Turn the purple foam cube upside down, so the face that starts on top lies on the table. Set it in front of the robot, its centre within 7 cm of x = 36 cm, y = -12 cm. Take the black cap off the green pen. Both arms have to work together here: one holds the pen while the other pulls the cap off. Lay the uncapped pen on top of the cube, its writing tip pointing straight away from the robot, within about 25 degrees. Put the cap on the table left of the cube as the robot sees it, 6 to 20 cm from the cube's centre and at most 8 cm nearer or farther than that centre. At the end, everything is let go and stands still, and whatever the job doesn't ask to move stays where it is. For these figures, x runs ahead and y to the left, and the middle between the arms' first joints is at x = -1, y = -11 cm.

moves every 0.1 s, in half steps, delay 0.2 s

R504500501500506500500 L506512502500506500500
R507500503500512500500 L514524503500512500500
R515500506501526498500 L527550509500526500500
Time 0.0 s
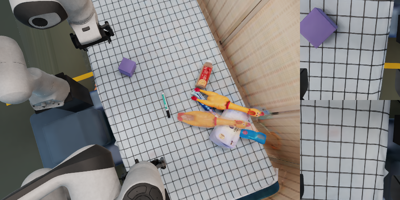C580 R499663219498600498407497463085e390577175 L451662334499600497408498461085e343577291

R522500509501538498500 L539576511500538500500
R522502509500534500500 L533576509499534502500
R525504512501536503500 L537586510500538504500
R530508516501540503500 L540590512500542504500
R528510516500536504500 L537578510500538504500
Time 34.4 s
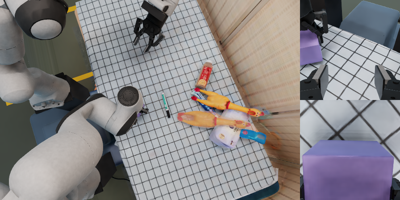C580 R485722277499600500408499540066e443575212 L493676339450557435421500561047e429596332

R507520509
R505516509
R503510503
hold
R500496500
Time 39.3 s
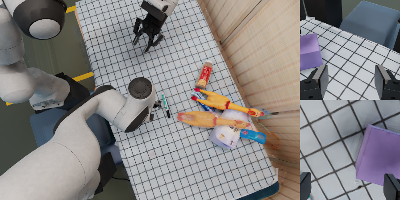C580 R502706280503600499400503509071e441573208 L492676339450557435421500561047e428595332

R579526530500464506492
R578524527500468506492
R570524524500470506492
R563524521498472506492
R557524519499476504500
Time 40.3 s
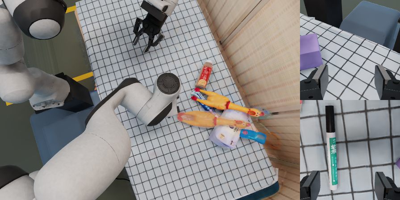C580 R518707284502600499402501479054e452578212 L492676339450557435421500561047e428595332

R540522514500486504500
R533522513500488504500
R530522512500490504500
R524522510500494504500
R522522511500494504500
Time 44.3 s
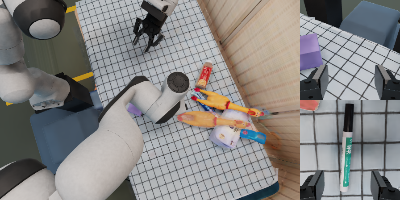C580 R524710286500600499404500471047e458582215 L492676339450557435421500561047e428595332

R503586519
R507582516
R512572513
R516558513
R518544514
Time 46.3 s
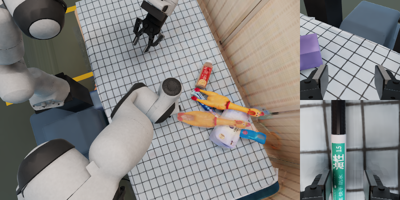C580 R523731288500600499403500474033e466591223 L492676339450557435421500561047e428595332

R506498502
R503496499
hold
R499496497
R499496497
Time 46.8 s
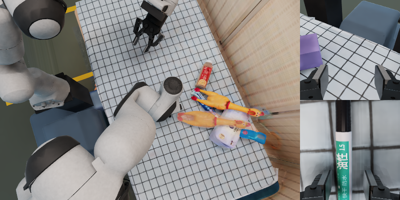C580 R524733289500600499403500474033e468593224 L492676339450557435421500561047e428595332

R499496497
R497496497
R497496497
R497496497
R497496497
R497494497
R497490497
R497490497499500502467
R497490497499500502467
R499492497499500502468
R499494497500502500483
R499494497500502500486
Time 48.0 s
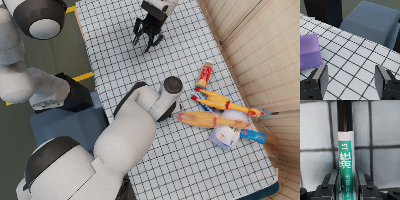C580 R524733289500600499403500474014e468592224 L492676339450557435421500561047e428595332

R499494497500502500486
R499494497500500500486
R499494497
R499494497
R499496497
R497498497
R497480497
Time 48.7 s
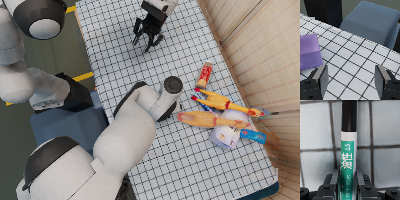C580 R524732289500600499403500474014e468592224 L492676339450557435421500561047e428595332

R497460497
R496432499
R496410500
R493398501
R488424502
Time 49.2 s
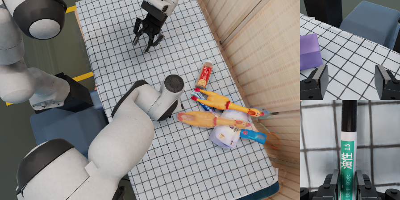C580 R525725288501600497403501474014e465589222 L492676339450557435421500561047e428595332

R487438501505500504490
R484450502504498506490
R485472500503450508490
R486486503503404508490
R488498504503368508490
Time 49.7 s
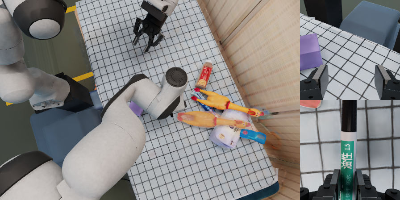C580 R525711288502600496404501470014e459583217 L492676339450557435421500561047e428595332

R490506503503354508490
R491508501501348507490 L507500492
R493508501500344504490 L513502484
R497508503501342503490 L528504464
R499510504501342503490 L541508447
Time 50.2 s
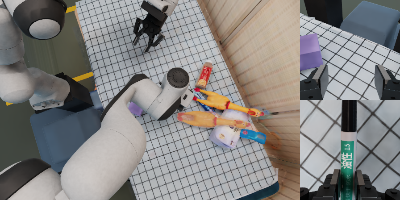C580 R524710289500600498465498406014e460582214 L493676339450557435421500561047e429595332

R487506501501384503490 L552510435
R475502498501426503490 L558512431
R450492491502450501490 L556512432
R429478482500454500490 L551512438
R431472479501462498490 L539510456
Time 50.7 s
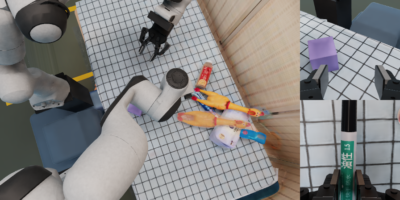C580 R521709289499600499532499405014e459581211 L501678327451557434420501560047e431597330

R425462472503464499490 L529510460
R419458470504464500490 L520510461
R425462472504466500490 L514510465
R421460470504464500490 L508512460
R418460469504464500490 L503514454
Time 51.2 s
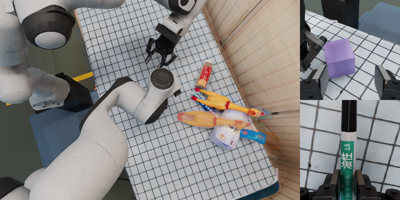C580 R510704286500600497552498414014e451577208 L506679319450557434420500561047e434599328

R425464472504466501490 L498514456
R431466472504470500490 L496514457
R441470476504472500490 L493512463
R447474481504476500490 L491508468
R453478488504478501490 L490506472
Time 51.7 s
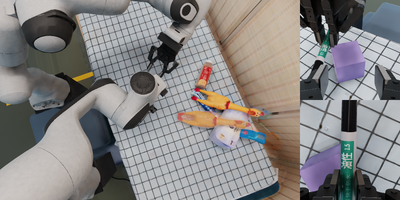C580 R496698280500600498569498428014e434571204 L508682311450557434421500561047e435599325

R458482492504482501490 L490504477
R465486497504486501490 L490500481
R470488501504488501490 L490498483
R471488501504488501490 L489498485
R471488501506488502490 L489498485
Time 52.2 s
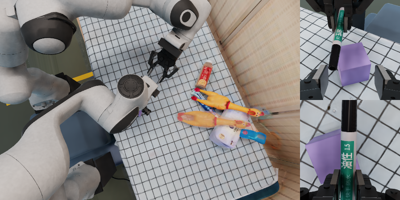C580 R491695278501600497575497434014e425570202 L508684307450556434421500561047e435599324

R471488501506488502490 L487498484
R474490500506490502490 L487496484
R478490502506492502490 L488494487
R483494504506494502490 L489494489
R487494506506494502490 L489492491
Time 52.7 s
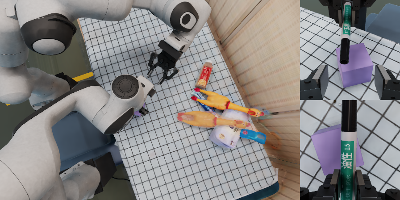C580 R487693277501600497578497438014e421570200 L508685306450556434421500561047e435599324

R489496506506496502490 L488492493
R489496506506496502490 L488492493
R489496506506496502490 L488492493
R491496505 L490494494
R497498503 L491496496
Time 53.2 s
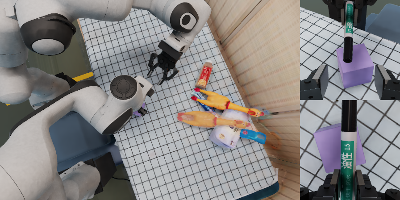C580 R486693277500600498579498439014e420570200 L508684305450556434421500561047e435599324

L494498500
L497502503
L500504504
L503504503
L504502501
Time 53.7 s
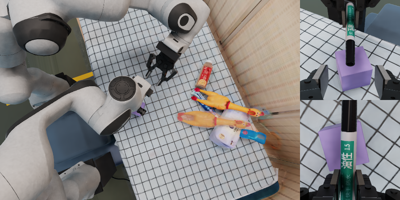C580 R485692277500600499580499440014e419570199 L506683304450557435421500561047e434596323

hold
hold
hold
hold
L504502501
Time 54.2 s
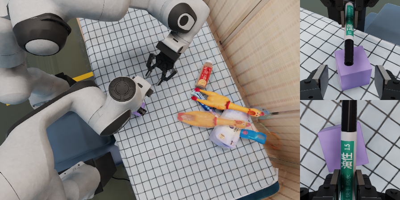C580 R486692277501600499580499440014e419570199 L506683304450557435421500561047e434596322

L504502501
L494512489
L486522475
L473536459500498500500
L464542451
L457538450
L462520465
L466508473
L470502477
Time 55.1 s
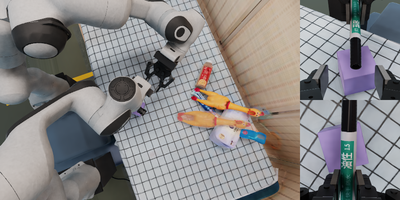C580 R486692277501600499580499440014e419570199 L503692297450557435420499560047e434596320

L472502478
L472504478
L475506477
L477502482
L479500483
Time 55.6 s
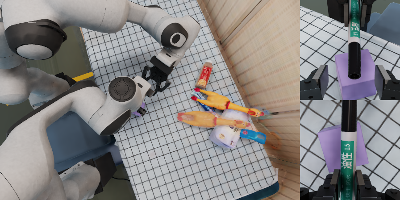C580 R486692277501600499580499440014e419570199 L500694294450557435420499560047e432594319

L479500483
L480502481
L481500484
L484498487
L485494490
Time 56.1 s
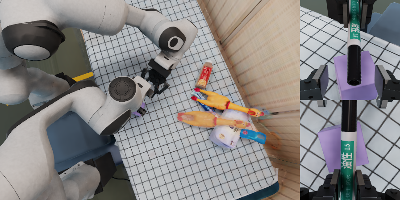C580 R486693277500600499580499440014e419570199 L499696293450557434420499560047e432593318

L488492493
L488492493
L488492493
L490492494
L491494496
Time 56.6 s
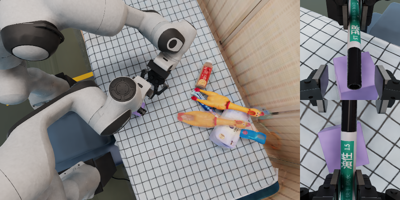C580 R486693277500600499580499440014e419570199 L498696292450557435420499560047e431593318

L496496500
hold
L500502504
L503502503
hold
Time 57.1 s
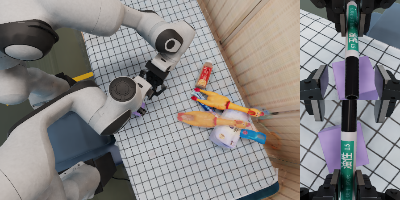C580 R486693277500600499580499440014e419570199 L497695291451558435420500560047e429591317

hold
hold
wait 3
L502502501
L502502501499500502460
L502502501499500502460
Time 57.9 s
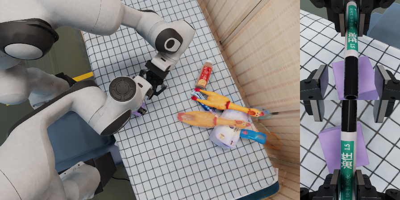C580 R486693278500600499580499440014e419570199 L497695291451557434420500560047e429591318

L502502501499500502460
L504502501499500502469
L504500501500500500484
L504500501500500500486
L504500501500500500486
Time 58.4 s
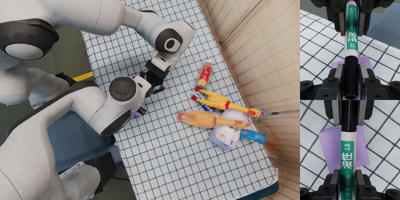C580 R486693277500600499580500440014e419570200 L496695291451557434420500560014e430591318

L504500501500500500486
L504500501
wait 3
L504500506
L507500509
L517502522
L526502536
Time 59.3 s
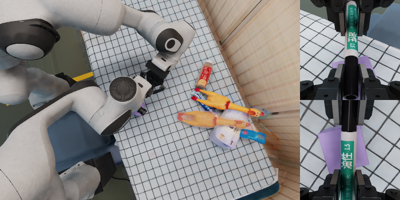C580 R486693278500600500580500439014e419570200 L497695291450557434420500560014e430592318

R496502499 L542504556
R493504495 L556506576
R489516489497506503490 L537522584505496498490
R484526485494514504490 L515536586506492496490
R487532490497524503490 L466546562503492499490
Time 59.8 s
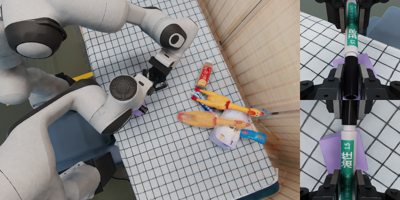C580 R487692279501600501579500439014e420570200 L502695298451556433419500559014e433595321

R490536492497530501490 L429550538502494501490
R497538492498534499490 L409550524504492500490
R503530493499524497490 L421532509504496500490
R506532491500526496490 L413526506505494498490
R507534492500528496490 L408520508503492497490
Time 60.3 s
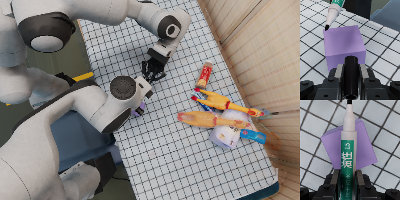C580 R484696279498600499570501428014e422570201 L498704307455555430416500554014e434597325

R507538492500532496490 L399526511503490497490
R508532490498524495490 L413514508503492497490
R506538490498526495490 L419526504501490496490
R506542491498532495490 L426538502502490494490
R506540491500532496490 L434540499501492496490
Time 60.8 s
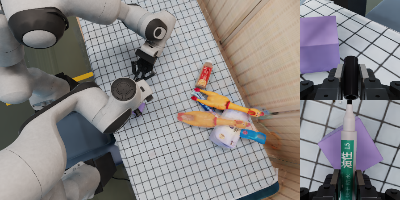C580 R483700279498600499556501417014e425570203 L486712310458555428413498550014e430594326

R506544491500524496490 L446548495501494496490
R507542492500518496490 L462548493
R508540490500514496490 L475550492
R507536492499510497490 L482548491
R507528492499506497490 L484536491
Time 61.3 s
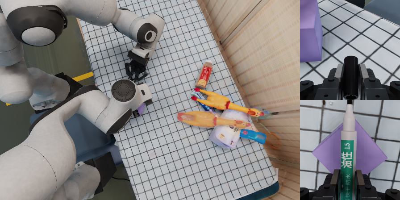C580 R483707279498600499542500409014e431571204 L479722312461557427412499547014e430594327

R507526492 L487530490
R509524493 L489522491
R509522493 L492518493
R509522493 L492518493
R509522493 L494518493
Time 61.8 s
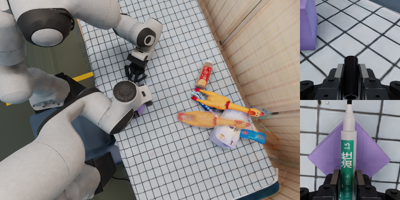C580 R483711279498600499540500408014e435572206 L478728311461556427411499546014e432597329

R507520492 L494516493
R507520492 L495514491
R508520490 L497514492
R510516491 L497510492
R510512491 L497506492
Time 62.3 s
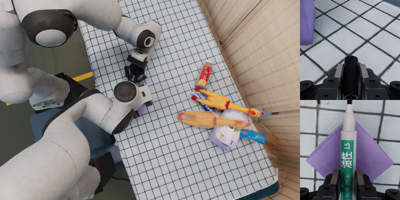C580 R483713279498600499540500408014e437572206 L477731311461557427411499546014e433599329

R510510491 L497502492
R510508491 L497500492
R510508491 L495500491
R508508490 L494500493
R506506491 L491500494
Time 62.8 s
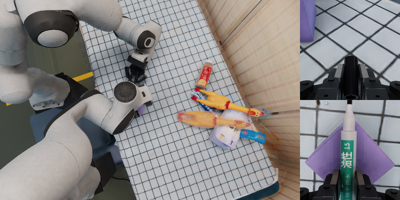C580 R483714279499600499539499408014e438573207 L478732311462557427411500546014e434599329

R502504494 L491498496
L493498497
L494496498
L494496498
L494496498
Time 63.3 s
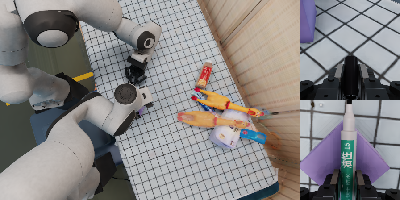C580 R484715278499600499539499408014e439573207 L477732311462557427411500546014e434599329

L496496499
L498496499
hold
L501496503
L502498505
L502498505
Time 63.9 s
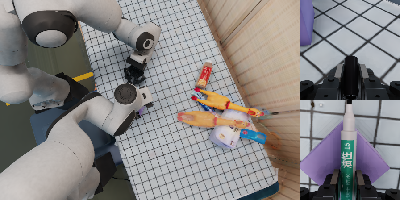C580 R484715278499600499539499408014e439573207 L476732310462557427411500546014e433599329

L500500504
hold
hold
hold
hold
hold
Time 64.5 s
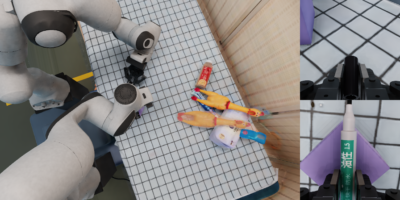C580 R484715278499600499539499408014e439573207 L476732310462557427411500546014e433598329

R500498500501500498524 L502500501500500500524
R500498500501500498524 L502500501500500500524
R498498499500500500524 L502500501500500500524
R498500499500500500515 L502500501500500500516
hold
hold
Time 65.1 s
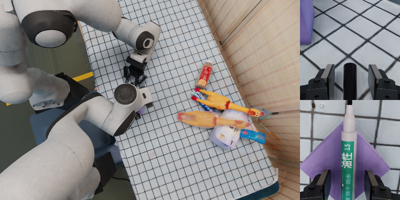C580 R484715278500600499539499408038e439573207 L476732310462557427411500546038e433598329

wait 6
R500486500 L505488504
R500472500 L507478509
R502438494 L507448525
R504406489 L507422537
R510376470498498499506 L496396552499500504506
R518358455499498497506 L483382564500500504506
